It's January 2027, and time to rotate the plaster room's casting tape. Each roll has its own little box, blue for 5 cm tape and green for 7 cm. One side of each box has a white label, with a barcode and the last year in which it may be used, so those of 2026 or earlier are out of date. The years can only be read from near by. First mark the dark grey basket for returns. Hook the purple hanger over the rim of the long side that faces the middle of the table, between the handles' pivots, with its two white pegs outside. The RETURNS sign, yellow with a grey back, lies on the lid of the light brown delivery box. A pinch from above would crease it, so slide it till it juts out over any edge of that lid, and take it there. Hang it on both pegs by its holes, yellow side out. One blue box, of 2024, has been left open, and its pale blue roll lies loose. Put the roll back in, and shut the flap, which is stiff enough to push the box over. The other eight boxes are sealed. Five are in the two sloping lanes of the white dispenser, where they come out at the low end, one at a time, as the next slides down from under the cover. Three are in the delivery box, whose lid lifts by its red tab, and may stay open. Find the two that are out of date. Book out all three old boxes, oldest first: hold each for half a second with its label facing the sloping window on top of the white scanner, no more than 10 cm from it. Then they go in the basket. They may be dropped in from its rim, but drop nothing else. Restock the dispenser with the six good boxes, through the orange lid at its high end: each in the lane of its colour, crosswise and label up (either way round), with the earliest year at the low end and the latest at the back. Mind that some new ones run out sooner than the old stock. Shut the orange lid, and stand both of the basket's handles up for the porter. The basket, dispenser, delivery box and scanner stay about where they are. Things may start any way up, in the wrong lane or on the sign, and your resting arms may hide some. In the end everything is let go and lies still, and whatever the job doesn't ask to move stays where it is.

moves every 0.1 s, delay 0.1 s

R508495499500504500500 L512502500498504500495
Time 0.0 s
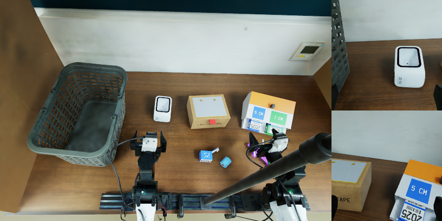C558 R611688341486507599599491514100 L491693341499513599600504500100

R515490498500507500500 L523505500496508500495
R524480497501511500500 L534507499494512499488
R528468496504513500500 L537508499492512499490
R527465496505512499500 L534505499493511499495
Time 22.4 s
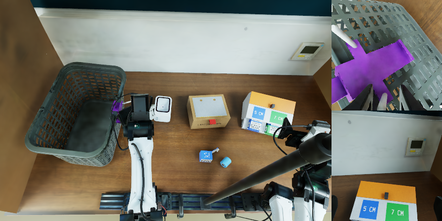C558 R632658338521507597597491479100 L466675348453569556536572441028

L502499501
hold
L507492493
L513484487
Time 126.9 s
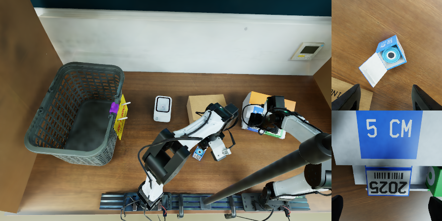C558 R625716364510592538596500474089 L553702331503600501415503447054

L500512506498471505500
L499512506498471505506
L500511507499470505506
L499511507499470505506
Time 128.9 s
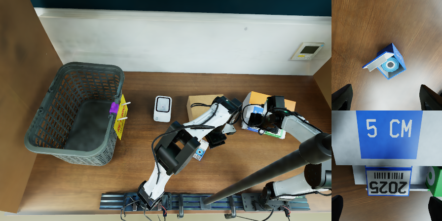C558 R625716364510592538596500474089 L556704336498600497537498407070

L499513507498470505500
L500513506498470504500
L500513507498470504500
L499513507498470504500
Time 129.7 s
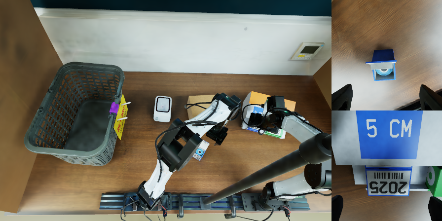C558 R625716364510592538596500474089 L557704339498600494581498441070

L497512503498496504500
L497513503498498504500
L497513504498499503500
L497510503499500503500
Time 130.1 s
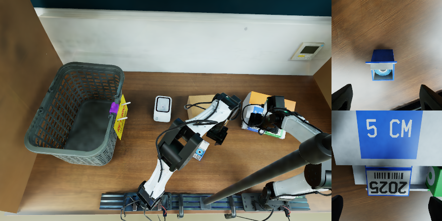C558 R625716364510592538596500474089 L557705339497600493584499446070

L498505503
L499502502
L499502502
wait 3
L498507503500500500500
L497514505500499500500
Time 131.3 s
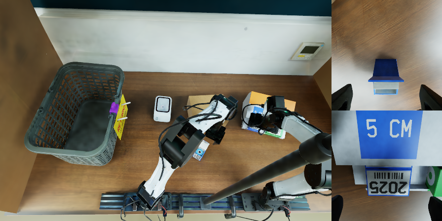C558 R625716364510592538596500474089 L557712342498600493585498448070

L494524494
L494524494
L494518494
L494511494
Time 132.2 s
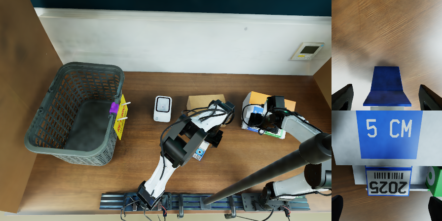C558 R625716364510592538596500474089 L556719341496600492585499448067

L498502499500501501490
L499500499500500500490
L500499499500500500490
L500499499500500500490
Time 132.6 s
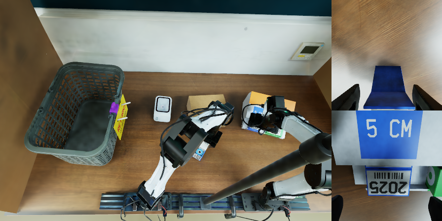C558 R625716364510592538596500474089 L556720340495600492585500448053

L500499500500500500490
L500499500500500500490
L500499500500500500490
L500499500500500500490
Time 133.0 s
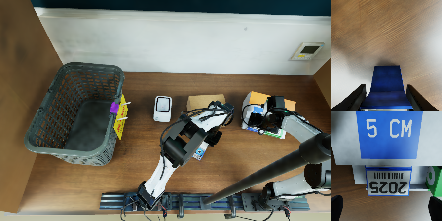C558 R625716364510592538596500474089 L556720340495600492585500448042

L500499500500500500495
L500499500500500500495
L501498498506501496495
L502498497511501493505
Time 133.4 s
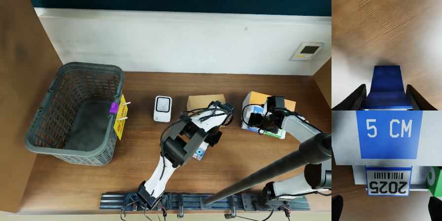C558 R625716364510592538596500474089 L556720340495600492585500448042

L500497496515501491500
L498498494515500492500
L497498492515500493500
L497498491515500493500
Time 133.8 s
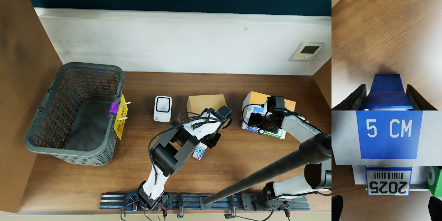C558 R625716364510592538596500474089 L556719341508599510585499447042

L497499491515499492500
L496499491515498492500
L496499491514498492500
L496500491514498492500
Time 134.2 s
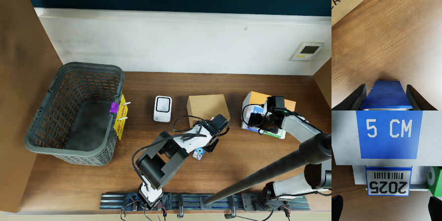C558 R625716364510592538596500474089 L555719340519594529584499446042

L497500492514498492500
L496500492514498492500
L496501492514499492500
L496501491514499491500
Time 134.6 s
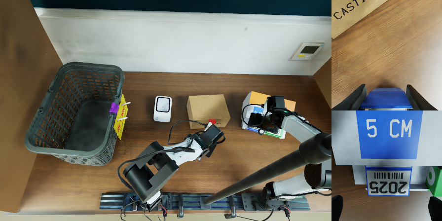C558 R625716364510592538596500474089 L555718339529584546584500446042

L496502491514499491500
L496502491514499492500
L496503491514499492500
L496503491514500492500
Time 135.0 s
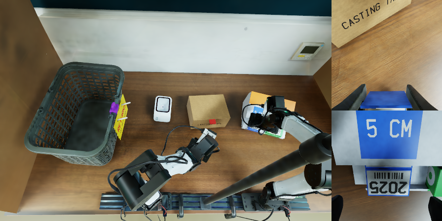C558 R625716364510592538596500474089 L554718338537571559585500447042

L496503491513500493500
L496504491512500494500
L497504493507501498500
L497505496503500502500
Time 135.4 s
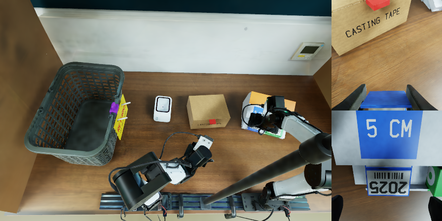C558 R625716364510592538596500474089 L553718336546554571585497447042

L498504498
L498504497
L499504497500500502515
L499504497500501502515
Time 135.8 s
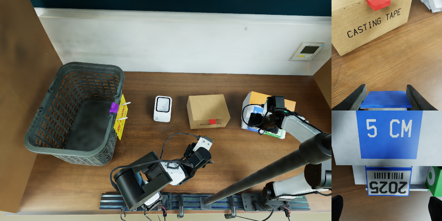C558 R625716364510592538596500474089 L553718336545553572585499448044

L499502498500501501509
L501500499
hold
L502499500
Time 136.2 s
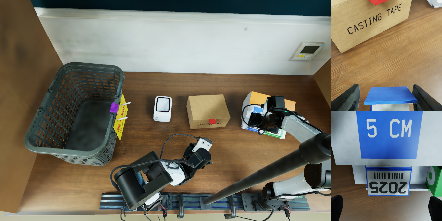C558 R625716364510592538596500474089 L552719335544554572585500447055

L500489498
L498479495
L499466494
L503456497503499494500
L507462502503498493500
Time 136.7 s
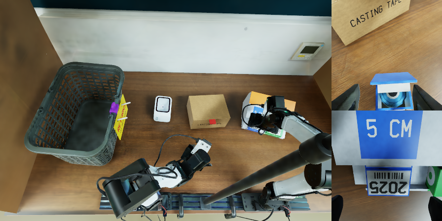C558 R625716364510592538596500474089 L549718332542558569584503446055

L508470506503498493500
L507481506502498494500
L506484505502498495500
L506484505502498495500
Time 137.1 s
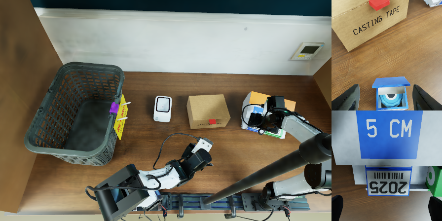C558 R625716364510592538596500474089 L550713331543557570584503446055

L506484505502498495500
L505486504501499495500
L503491503501499497500
L501497501
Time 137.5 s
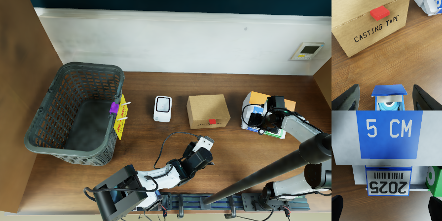C558 R625716364510592538596500474089 L551709332545554572585501447055

hold
hold
hold
L505504508498498501460
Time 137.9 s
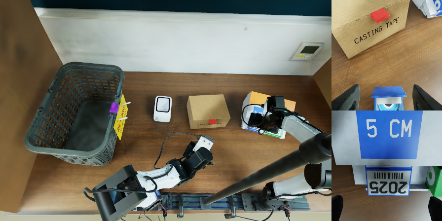C558 R625716364510592538596500474089 L551709333545553572585500447055

L510507516496495502460
L508508514496495502465
L502506508498496501483
L497503504
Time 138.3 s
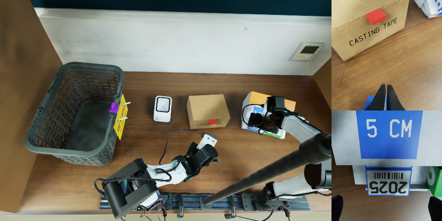C558 R625716364510592538596500474089 L555710335543556571586500449001

L496503504
L497503503
L497504503
L498508501
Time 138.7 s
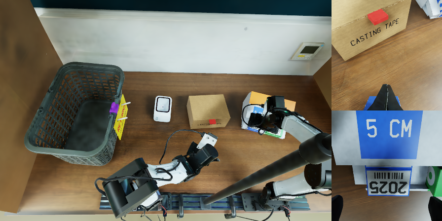C558 R625716364510592538596500474089 L555710335542556572586500450000

L499510499499500500500
L498512496
L495515492
L491520488
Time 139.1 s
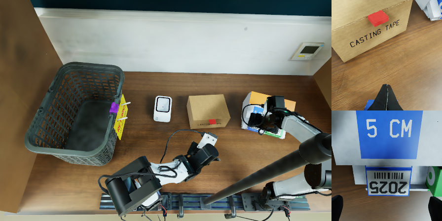C558 R625716364510592538596500474089 L555710336542555572587499451000

L488523484498501503500
L489522484498501503500
L490521483499501503500
L491520484499501503500
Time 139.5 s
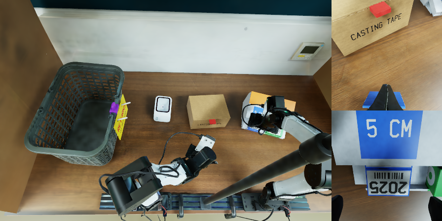C558 R625716364510592538596500474089 L554713335541555572587499451000

L489524484498502504500
L489526485497502504500
L490529485497502504500
L491530485497502504500
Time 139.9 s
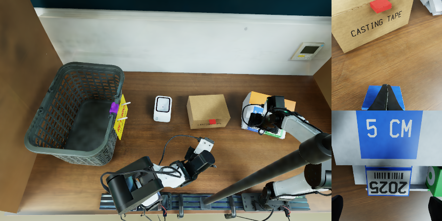C558 R625716364510592538596500474089 L553715333542553574588498452000

L490530486497502505500
L490524488497502505500
L491518489497502504500
L492514490498502503500
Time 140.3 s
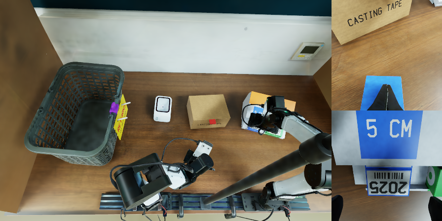C558 R625716364510592538596500474089 L552720332542554573587498452000

L492514490498502503500
L490504487498502504500
L489493483498502504500
L490479484
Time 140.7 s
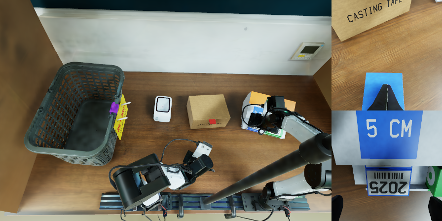C558 R625716364510592538596500474089 L551721330540557572587500451000

L494468488
L500473494502499496500
L506478500502499494500
L506488501502500496500
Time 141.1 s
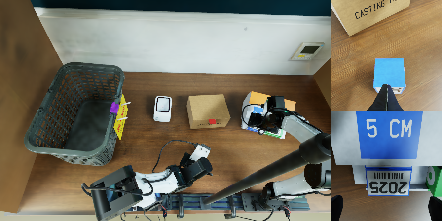C558 R625716364510592538596500474089 L547715326540559571587502450000

L504492500
L504493500
L504492500
L503494500
L503495501
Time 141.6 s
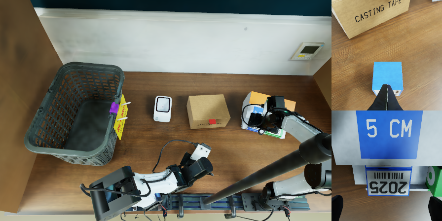C558 R625716364510592538596500474089 L547714326540558571587501450000

L502496501
L502497501
L501498500
hold
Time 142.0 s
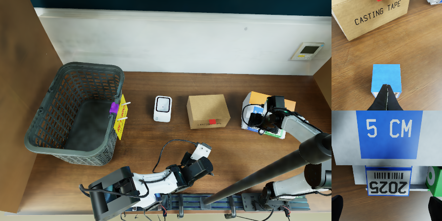C558 R625716364510592538596500474089 L548713326541557571587500450000

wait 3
L501500507502501508500
L501500514505501515500
L501501519507502522500
L498505520508503526500
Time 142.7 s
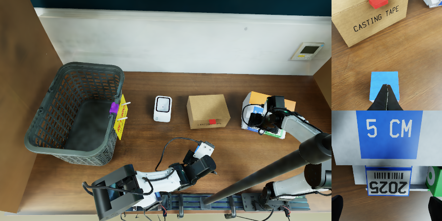C558 R625716364510592538596500474089 L550711328539556573586506449000

L498505523509503528500
L498504524509503529500
L499504525509503529500
L500504526509503529500
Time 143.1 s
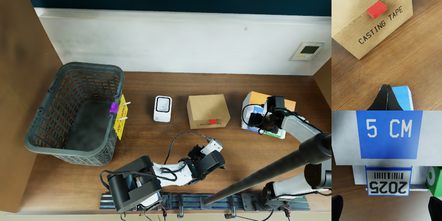C558 R625716364510592538596500474089 L553711333530557576580528447000

L501505526509503529500
L502506526510503529500
L503506526510503529500
L504506526510502530500
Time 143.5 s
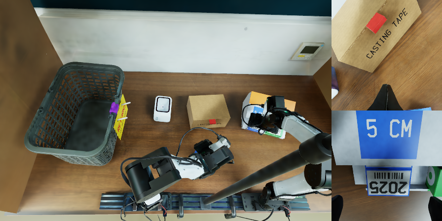C558 R625716364510592538596500474089 L558711341518555582566555449000

L506507524509502530500
L508508523509503529500
L508510521509503529500
L507512519508503530500
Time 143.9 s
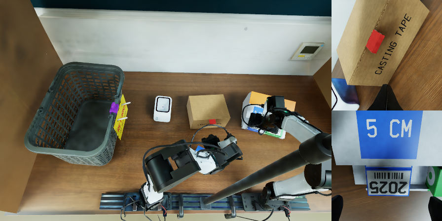C558 R625716364510592538596500474089 L564712348508548587548575454000

L501511513506501523500
L499512512505501521500
L500512511504501520500
L502514510503501520500
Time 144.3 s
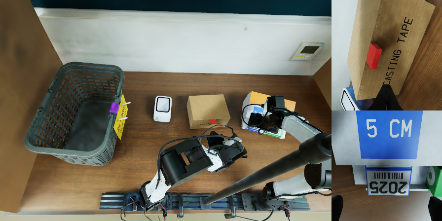C558 R625716364510592538596500474089 L566714352502543590532585459000

L499512507502500516500
L498511505502500514500
L499511505502500513500
L499514504502500514500
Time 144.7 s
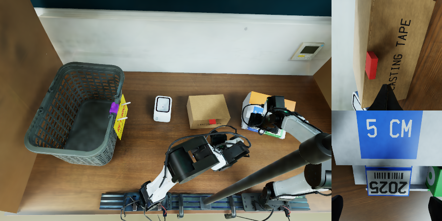C558 R625716364510592538596500474089 L568715355498539592520590462000

L499515504501500514500
L500515504501501514500
L500512503501501512500
L498511501500500510500
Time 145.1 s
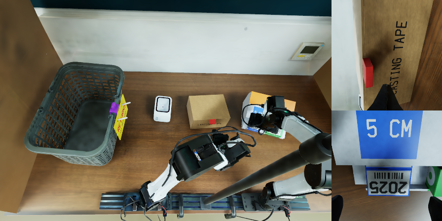C558 R625716364510592538596500474089 L570717357494535593510593465000

L496510499499500507500
L496509499499500505500
L496510499499500505500
L496510499499500504500
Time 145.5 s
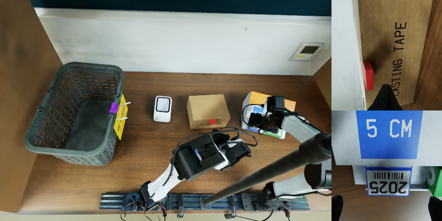C558 R625716364510592538596500474089 L570717357493534594506594466000

L496509499499499504500
L497507499
L498504499
hold
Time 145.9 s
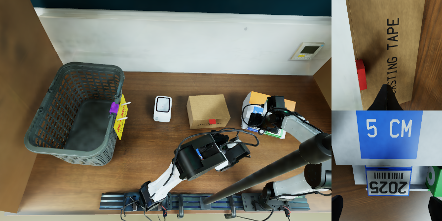C558 R625716364510592538596500474089 L569719357492535593502594465000

hold
hold
hold
hold
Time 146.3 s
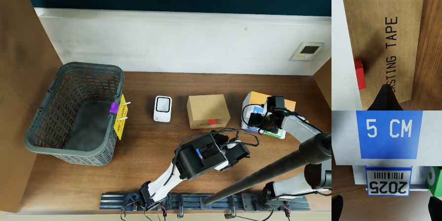C558 R625716364510592538596500474089 L569720357491535593502594465000

L499502511
L497503523
L497503527
L495504529
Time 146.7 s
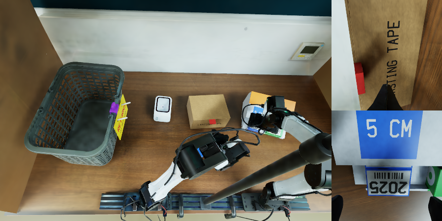C558 R625716364510592538596500474089 L570720358492534594504594467000

L498501521498503502500
L501498514498504501500
L502495509498504501500
L502492507498503500500
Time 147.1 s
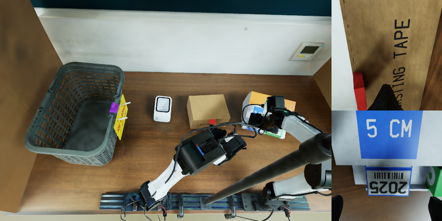C558 R625716364510592538596500474089 L568720365490533594503594467000

L502487506
L501483506
L501468507
L501452509501501496500
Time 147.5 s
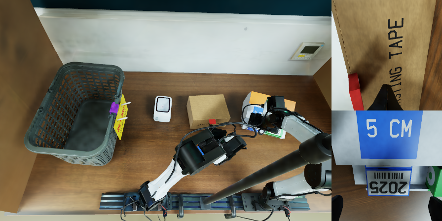C558 R625716364510592538596500474089 L568721365490536593499593464000

L502434515502501494500
L502426520503501494500
L500426527503501494500
L498430531502502495500
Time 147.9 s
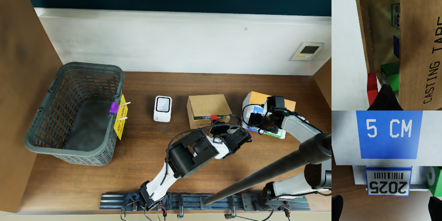C558 R625716364510592538596500474089 L569706368490536593500593464000

L496436537501502496500
L495440541501503497500
L495450543501503497500
L495460543501504498500
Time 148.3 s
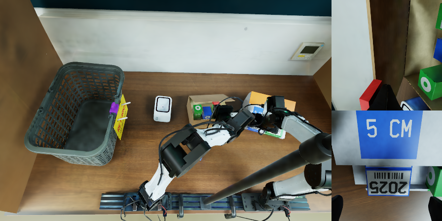C558 R625716364510592538596500474089 L568689380489535593502594465000

L496471538501504499500
L496487540499504501500
L497499542498504502500
L496504540497504502500
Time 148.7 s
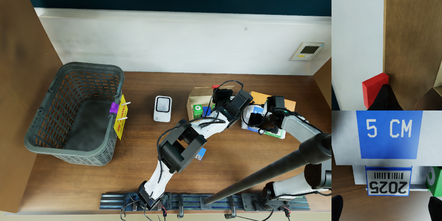C558 R625716364510592538596500474089 L567679391490532594506595468000

L496504538498505502500
L497501536499505501500
L498500536499505500500
L498500536500504500500
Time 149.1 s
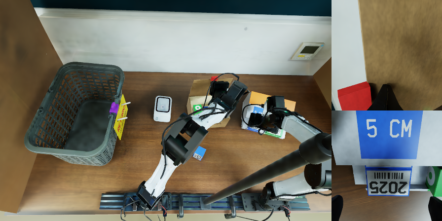C558 R625716364510592538596500474089 L565681402489534593504594466000

L498501534500504500500
L497504532499504500500
L498502523499504500500
L498501514499504501500
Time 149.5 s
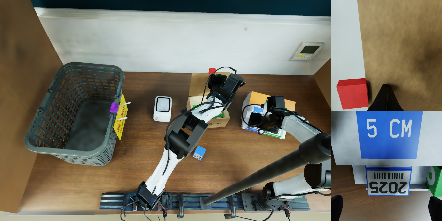C558 R625716364510592538596500474089 L565682413489534594504594467000

L503494497499504501500
L506488486499504500500
L505484476500502497514
L506479466500500492507
